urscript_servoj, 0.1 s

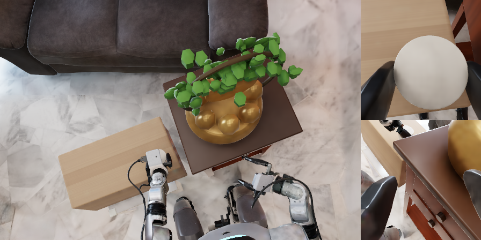R joints 28 -16 -15 -41 -5 12 64, 201 -123 850, 65 64 -41, 76 -57 31, 66. L joints -23 21 -26 36 -37 24 11, 354 149 669, 67 -5 -74, -6 -100 1, 63. Camera 135 14 1859, 27 1 -96, -29 -95 -9
servoj([0.4932, -0.2738, -0.2572, -0.7145, -0.0905, 0.2055, 1.1231]) # right
rq_move(38) # right
servoj([-0.4044, 0.3584, -0.4457, 0.6277, -0.6532, 0.4266, 0.1932]) # left
rq_move(49) # left

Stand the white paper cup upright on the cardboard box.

servoj([0.5102, -0.2749, -0.2651, -0.7163, -0.0882, 0.2104, 1.1253]) # right
servoj([-0.4128, 0.3554, -0.4562, 0.6369, -0.6428, 0.4181, 0.1845]) # left
rq_move(60) # left
